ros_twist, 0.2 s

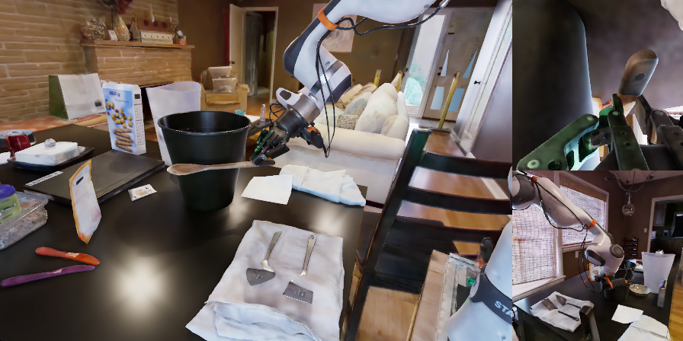R 583 -90 188, 38 59 -72, -87 48 -7, 19. Camera 157 500 479, 53 -74 -41, -80 -60 4

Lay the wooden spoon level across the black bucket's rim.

twist: {linear: {x: -0.071, y: -0.003, z: 0.206}, angular: {x: 0.01, y: -0.06, z: 0.04}}
gripper: {position: 0.000}
